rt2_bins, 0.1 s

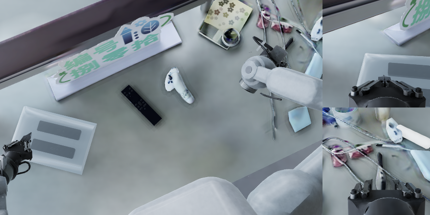R 414 -619 26, 27 -59 -76, -91 -41 0, 44. L 510 272 33, 59 -39 -71, -55 -84 0, 0. Camera 106 -24 1330, 23 -10 -97, -42 -91 0

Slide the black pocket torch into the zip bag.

0 128 127 127 128 127 128 255 128 128 128 128 128 128 255
